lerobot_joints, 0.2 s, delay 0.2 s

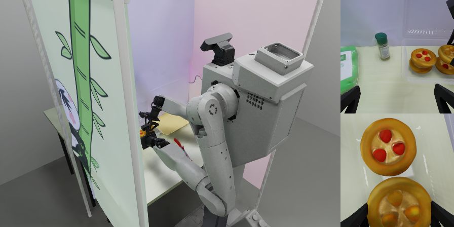R joints -22 2 25 78 57 -39 81, 601 84 73, 10 42 -90, 97 -25 -1, 66. L joints -30 3 2 -125 3 26 0, 455 241 150, 93 0 -36, -1 -100 -1, 89. Camera -568 875 1149, 63 -53 -56, -65 -76 0
{"right_j1.pos": -21.9, "right_j2.pos": 1.8, "right_j3.pos": 25.1, "right_j4.pos": 78.3, "right_j5.pos": 57.4, "right_j6.pos": -39.4, "right_j7.pos": 80.6, "right_grip.pos": 74, "left_j1.pos": -29.8, "left_j2.pos": 3.3, "left_j3.pos": 2.2, "left_j4.pos": -125.1, "left_j5.pos": 3.1, "left_j6.pos": 26.2, "left_j7.pos": 0.1, "left_grip.pos": 99}

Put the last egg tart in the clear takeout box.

{"right_j1.pos": -21.6, "right_j2.pos": 1.8, "right_j3.pos": 24.8, "right_j4.pos": 77.2, "right_j5.pos": 57.3, "right_j6.pos": -38.8, "right_j7.pos": 79.1, "right_grip.pos": 67, "left_j1.pos": -29.8, "left_j2.pos": 3.3, "left_j3.pos": 2.2, "left_j4.pos": -125.1, "left_j5.pos": 3.1, "left_j6.pos": 26.2, "left_j7.pos": 0.1, "left_grip.pos": 99}
